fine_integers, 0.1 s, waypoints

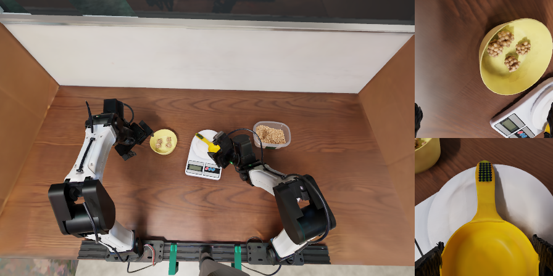R 389 -36 68, 54 58 -61, 71 -70 -4, 65. L 374 257 137, 22 -25 -94, 67 -66 33, 95. Camera 26 12 890, 45 -1 -89, 2 -100 2
38921,-3566,6767,-23353,-9559,-11311,6544,37420,25692,13734,26029,10785,1561,9476

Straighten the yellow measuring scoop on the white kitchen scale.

39374,-3250,7725,-23339,-9664,-11754,5987,37366,25687,13651,26043,10736,1590,9540
